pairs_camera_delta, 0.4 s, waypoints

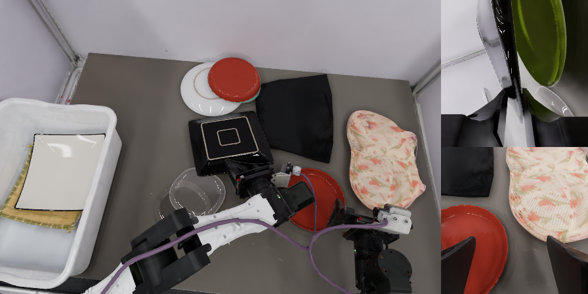R 338 147 693, 23 -79 58, 97 23 -8, 89. L 28 48 760, -36 -64 67, -1 72 69, 20. Camera 770, 1 -41 -91

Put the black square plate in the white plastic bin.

R: position x=+0 y=+0 z=+0 rotation rx=+0.1 ry=+0.0 rz=+0.0 | L: position x=-11 y=-104 z=-85 rotation rx=-0.9 ry=+1.7 rz=-1.4 grip=-20
